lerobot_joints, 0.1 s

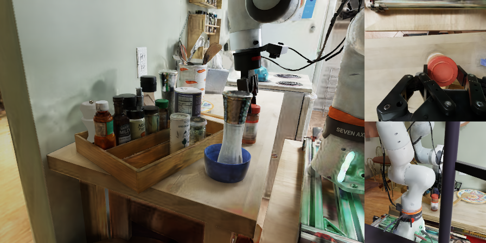R joints -3 -30 -8 -172 -6 132 -5, 248 -45 108, -19 2 -98, 3 100 1, 56. Camera 122 651 301, 42 -84 -34, -89 -46 3
{"j1.pos": -2.9, "j2.pos": -30.1, "j3.pos": -8.3, "j4.pos": -171.8, "j5.pos": -6.2, "j6.pos": 132.2, "j7.pos": -4.9, "grip.pos": 64}

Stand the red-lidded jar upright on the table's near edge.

{"j1.pos": -3.4, "j2.pos": -31.0, "j3.pos": -8.3, "j4.pos": -172.4, "j5.pos": -6.5, "j6.pos": 133.1, "j7.pos": -4.5, "grip.pos": 18}
